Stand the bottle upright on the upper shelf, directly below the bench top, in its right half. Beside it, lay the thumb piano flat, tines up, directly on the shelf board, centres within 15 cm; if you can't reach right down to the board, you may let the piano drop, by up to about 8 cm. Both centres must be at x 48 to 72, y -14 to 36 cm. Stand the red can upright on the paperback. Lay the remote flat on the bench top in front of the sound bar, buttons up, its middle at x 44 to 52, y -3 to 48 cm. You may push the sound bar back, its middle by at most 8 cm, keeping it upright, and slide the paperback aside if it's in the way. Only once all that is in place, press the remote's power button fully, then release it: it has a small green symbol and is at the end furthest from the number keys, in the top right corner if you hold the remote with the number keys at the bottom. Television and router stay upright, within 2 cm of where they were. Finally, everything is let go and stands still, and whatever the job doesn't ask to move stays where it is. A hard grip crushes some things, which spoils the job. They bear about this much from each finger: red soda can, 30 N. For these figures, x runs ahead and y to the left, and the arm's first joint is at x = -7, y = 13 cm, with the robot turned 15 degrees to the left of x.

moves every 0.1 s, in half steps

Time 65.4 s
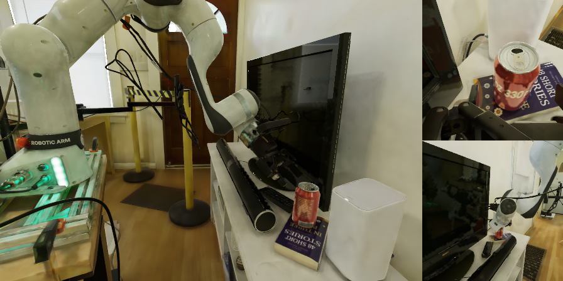C515 R564572394554559440424503435087e460442416

R411450553523516487500
R414462539529522485500
R417470535535526481500
R421478537539528479500
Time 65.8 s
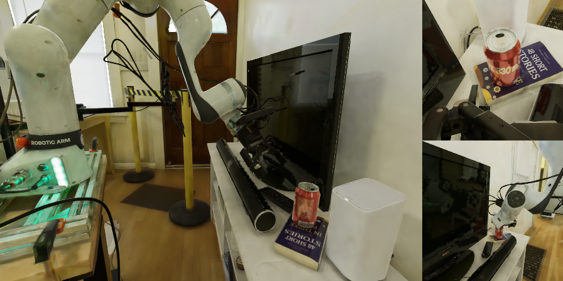C515 R552567401553563444419518444087e453432415

R424484540543528477500
R427486542546526477500
R430488542546526477500
R433488544546526477500
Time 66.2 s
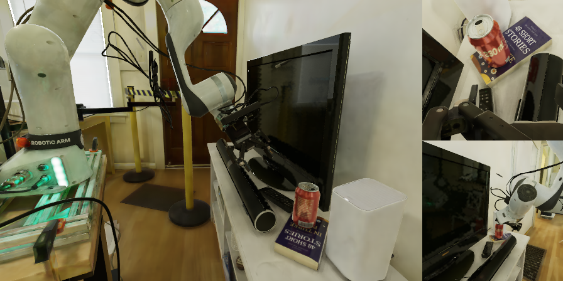C515 R542566406553569450415537462087e448426414

R435488548546526477500
R437488552546526477500
R440488555546526477500
R443492560544528479500
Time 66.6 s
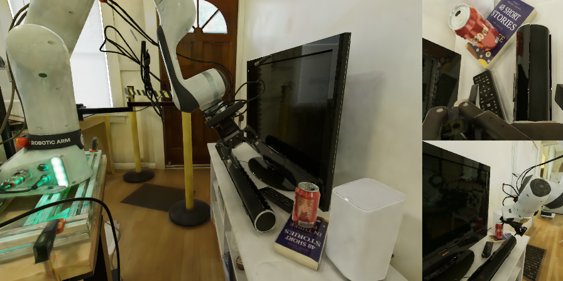C515 R533565414554573458416552484087e443421412

R445494564543530480500
R450496570543532483500
R454498576543532483500
R458502581542534485500
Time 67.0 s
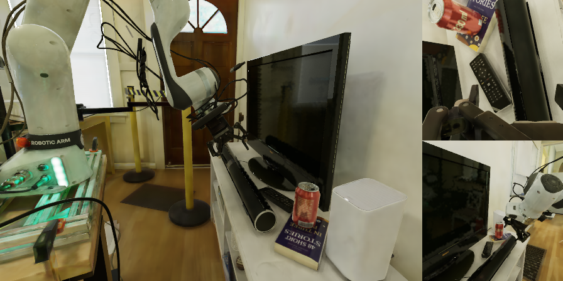C515 R525565424554577466420560509087e440419412

R461506586541536489500
R465512591540538491500
R469516595538538494500
R482514575529528495500
